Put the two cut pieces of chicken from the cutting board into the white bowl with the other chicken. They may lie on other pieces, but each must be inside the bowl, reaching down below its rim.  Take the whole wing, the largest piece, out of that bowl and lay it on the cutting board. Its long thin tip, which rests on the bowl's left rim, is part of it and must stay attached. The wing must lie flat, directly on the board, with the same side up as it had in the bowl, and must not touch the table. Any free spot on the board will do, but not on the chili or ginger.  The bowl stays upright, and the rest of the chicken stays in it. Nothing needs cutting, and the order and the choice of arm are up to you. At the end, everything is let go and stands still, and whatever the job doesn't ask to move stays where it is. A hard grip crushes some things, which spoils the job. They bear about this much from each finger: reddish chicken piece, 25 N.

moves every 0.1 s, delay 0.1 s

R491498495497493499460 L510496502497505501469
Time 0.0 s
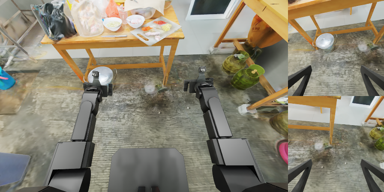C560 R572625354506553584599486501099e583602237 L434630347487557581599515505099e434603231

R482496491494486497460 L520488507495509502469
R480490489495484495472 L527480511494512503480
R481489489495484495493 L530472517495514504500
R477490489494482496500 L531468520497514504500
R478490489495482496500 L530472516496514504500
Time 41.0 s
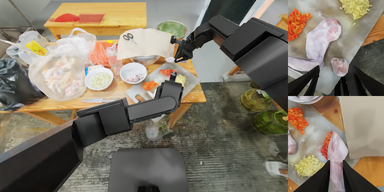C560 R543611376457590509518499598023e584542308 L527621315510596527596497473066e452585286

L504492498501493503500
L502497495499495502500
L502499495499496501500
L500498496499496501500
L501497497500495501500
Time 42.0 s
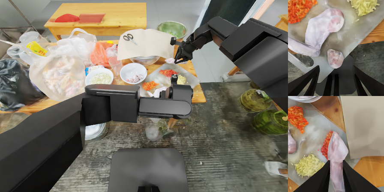C560 R544613375458590508518499598023e583542308 L528620311502597526600500490066e462572298

R497498501 L500497501
R498499501 L500498501
R499500500
hold
hold
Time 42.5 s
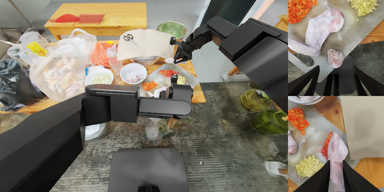C560 R542613375457590508518499598023e583542308 L528620311502597526600500490066e462573297

hold
L499509500
L499517500
L497520496
L496518497
L497513502e497506495
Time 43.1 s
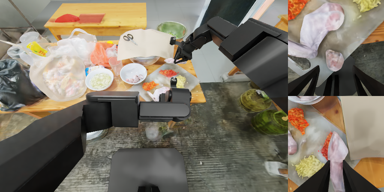C560 R542613375457590508518499598023e583542308 L529625311502596526599501490066e461577294

L496513501e497504496
L496509501
L496510499
L497511498
L497510500
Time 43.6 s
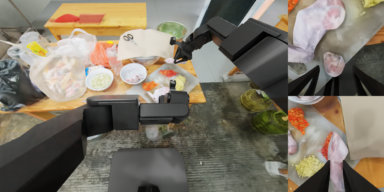C560 R543613375457590508518499598023e583542308 L529630311502597526599500490066e461579292

L496508500
L497506500
L497504500
L497503500
L497502499
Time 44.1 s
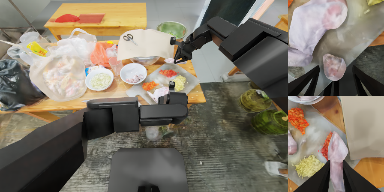C560 R543613375457590508518499598023e583542308 L529632311502597526600501490066e461581290

L497502499
L498502499
L498501499
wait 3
L500502500501500499494
L500504500501500499494
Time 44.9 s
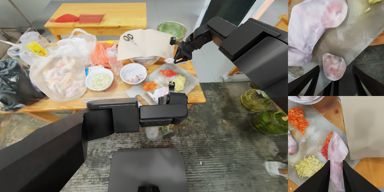C560 R543613375457590508518499598023e583542308 L529632311503596527600500490065e461582289

L499504498499499500489
L498501500499499501489
L498500502500500501489
L499500502501500501489
L499500502501500501489
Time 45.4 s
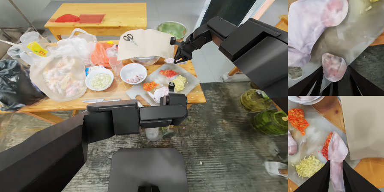C560 R542613375457590508518499598023e583542308 L529633310503597526600499492045e461583288

L499500501500500501489
L498500501500501501489
L499500501500501501489
L500499502501501500494
L500499502501500500494
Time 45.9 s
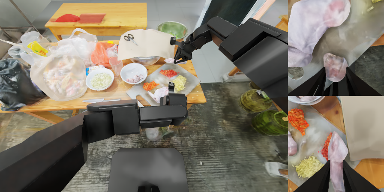C560 R543613375457590508518499598023e583542308 L529633311503596526600499491036e461583288

L495489504500500501494
L491479507500500501505
L491470509
L493462512503502499500
L500460507503502499500
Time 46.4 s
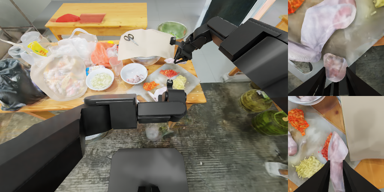C560 R543613375457590508518499598023e583542308 L526626312502597523600500493036e459577293

L503468503503502499500e503473518
L504476503503503500500
Re499497500 L503488498
R499497499 L501490500
R495493500 L501491501
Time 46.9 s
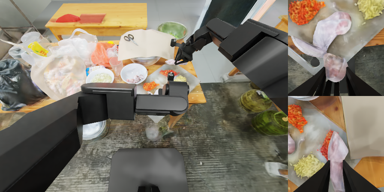C560 R544614375459591509518499598023e582542308 L525619313501597524600500493036e459571299

R494495501 L501493501
R495496501 L501494501
R495497500e502502499 L501494501
R495497500 L502494500
R494497500 L501496500
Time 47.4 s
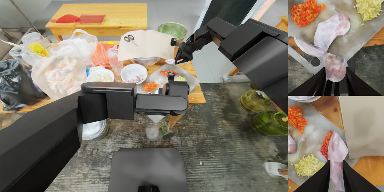C560 R545617375458590509518499598023e583545307 L527622312502597525600500492036e460574298

R496500499
R498500499
hold
hold
hold
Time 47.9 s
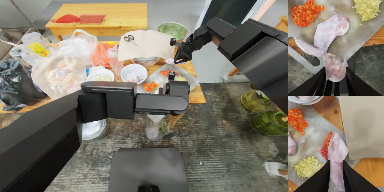C560 R544617375457590509517499598023e583546307 L527622312502597525600500492036e459573298

L491497510502503499500
L482494520503506499500
L471494527501504498500
L468496530502503499500e461492503
L472495529502504498500e464489504
L482492521503504500500
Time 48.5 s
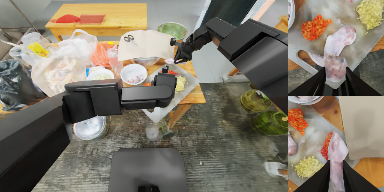C560 R544617375457590509518499598023e583546307 L518621322507596528598499478036e446572298

L481492524503502499500
L480495525503505498500
L468496532503503498500
L473499523e473489499
L476500523501501499500e478488500
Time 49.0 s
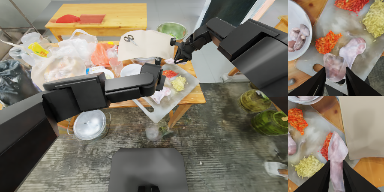C560 R544617375457590509518499598023e583546307 L508619333512594531596497471036e434569298

L476497529504506500500
L466500533503504501500
L468501529
L471499530503499500500
L475499530503504499500
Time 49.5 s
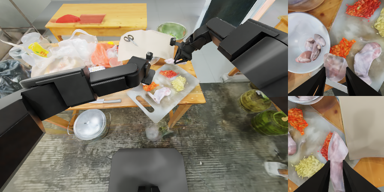C560 R544617375457590509517499598023e583546307 L502618342518592533590498457036e424564297

L463500536503503500500
L466500531
L468500530502498501500
L473500530502502499500
L465499536502500500500
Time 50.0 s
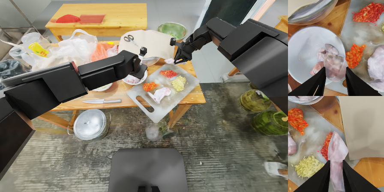C560 R544617375457590509518499598022e583546307 L493619353524591534585498447036e418561296

L459507537502496501500
L465516533501495501500e498502497
L478527520499496501500e505511496
Re500494502 L486532512499496501500
Re500494502 L497537499498498500500
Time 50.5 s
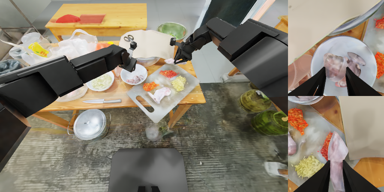C560 R543617375456589508518500598022e583546307 L480623367522590539586501450036e416559296

R503501499 L502536495
R500497502 L496524498
R499497502 L491515500498498501500
R500497502 L493509500498499501516
R500497502 L496508499498499501516
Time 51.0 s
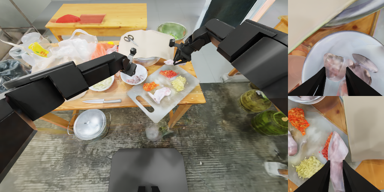C560 R543618374457590507516500599022e583545308 L480630367523590538587499450038e418562296

L496507499499499501511
L498506498
L498506498
L498505498
L498505498
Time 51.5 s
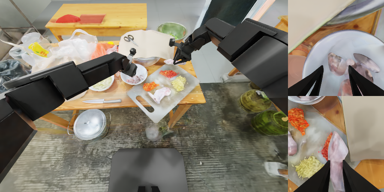C560 R543618374458590508516499599022e583546307 L479631367522590538587500450050e418562296

R490499495 L495493500
R479499490 L490480503
R465500483500498503490 L491469503
R461502480500498503490 L492464500
R464498484501498502490 L494462503503500498500
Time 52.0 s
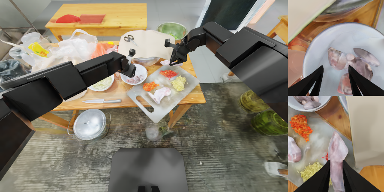C560 R534618370459591508519501598022e584552305 L477628364520592534587500450050e415561295

R463495486501497502490 L495466498503500498500
R460496488501498502490 L492470493e482495491
R459497487501498502490 L491472490e480496489
R453498486501497502490 L488476488503500498500
R454498488501497502490 L484484482
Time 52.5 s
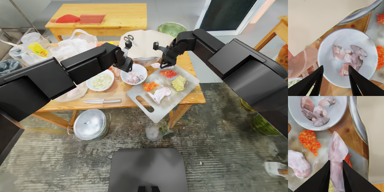C560 R519618366460591509520500598022e581560302 L475616362522591537587500450050e408558291

R456497490500497502490 L482487480
R457498491 L478487478
R457500493 L476485476
R460501493 L472485476
R464502495 L471486475
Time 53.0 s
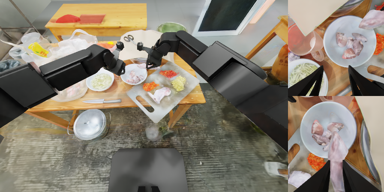C560 R501616363457590508518500598022e572562304 L465612353521590537586500450050e398556284

R469504497 L473485475
R476504497 L477486478
R476503498 L480487481
R476504500 L483488482e482495478
R480514499 L482488483e483495479
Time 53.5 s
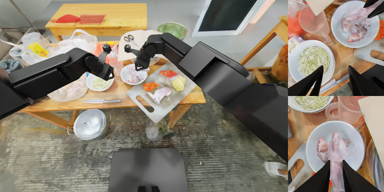C560 R487618362457590507518501598022e561562305 L454609343521590537587500450050e387552274

R485521499 L483489484
R497526498 L484489487
R503526499 L486489487
R504516500 L492492491
R502508499 L496493495
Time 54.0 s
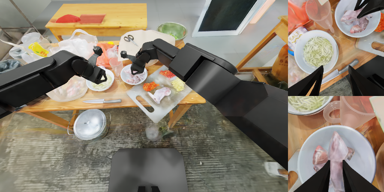C560 R483628362457590507519501598022e553561306 L447606336521591537587500451050e381550267

R498500499500500500519 L500494498
R498499499500500499519 L499494498
R497499499500499500514 L499494499
R496499498 L499494499
L498496499
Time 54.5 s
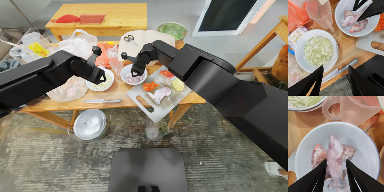C560 R483628362457590507518501598040e552560306 L447606336521590537587500450050e380549266

L498498499
hold
R500490500
R500480500
R498469500
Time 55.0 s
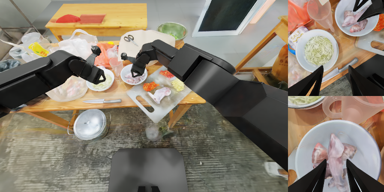C560 R482626361459591506517501598040e553560306 L447605336521590537587500450050e380549266

R503467501
R509470501
R508475500
R506480498
R503490498
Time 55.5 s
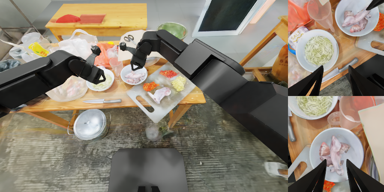C560 R484614362459591507517500599040e559561306 L447605336521590537587500450050e380549266

R504492498e510497500
R506493498e510497500
R510493499
R507491500
R504490499
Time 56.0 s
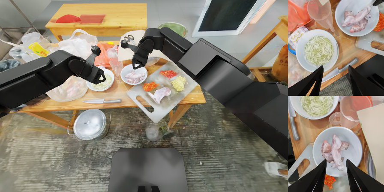C560 R486610360458591506517501599040e562561306 L447605336521590537587500450050e380549266

R504491500
R506491500
R505492501
R503494501
R502496501
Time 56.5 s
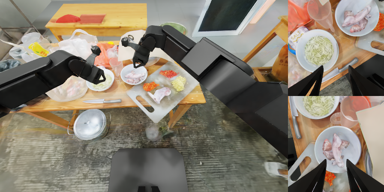C560 R488608360458591507517501599040e564561306 L447605336521590537587500450050e380549266

R502497500
R502497500
R502497500
R502498501
hold
hold
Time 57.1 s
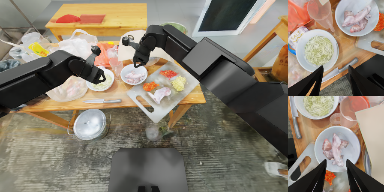C560 R488607360457590507517501599040e565561306 L447605336521590537587500450050e380549266

hold
hold
hold
hold
hold
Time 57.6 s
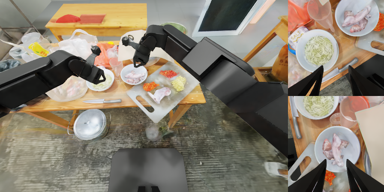C560 R488607360457590507517501599040e565561306 L447605336521590537587500450050e380549266

hold
hold
hold
hold
hold
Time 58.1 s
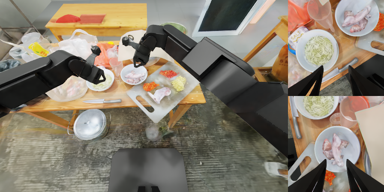C560 R488607360457590507517501599040e565561305 L447605336521590537587500450050e380549266

hold
hold
hold
hold
hold
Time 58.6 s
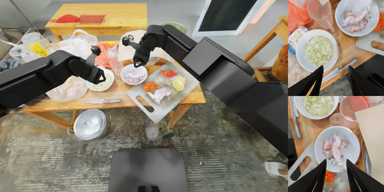C560 R488607360457590507517501599040e565561305 L447605336521590537587500450050e380549266

done
